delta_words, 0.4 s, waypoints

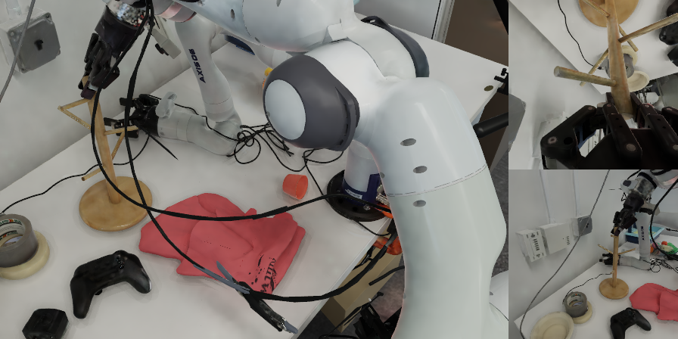R -316 642 889, -54 82 -20, 36 1 -93, 24. Camera 974, 0 69 72, 100 0 0

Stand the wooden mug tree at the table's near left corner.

R right 21 up 91 near 34 tipaway 0 close 24
